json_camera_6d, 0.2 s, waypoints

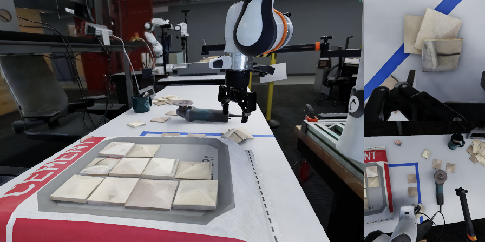R 180 -9 711, 4 92 39, 50 32 -80, 88. Camera 310, -6 -95 -31
{"arm": {"position": [0.180, -0.009, 0.711], "rotation": [0.863, -0.224, 0.453, 0.504, 0.317, -0.803], "gripper": 0.088}}

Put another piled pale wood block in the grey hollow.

{"arm": {"position": [0.182, 0.029, 0.728], "rotation": [0.865, -0.220, 0.451, 0.500, 0.319, -0.805], "gripper": 0.088}}
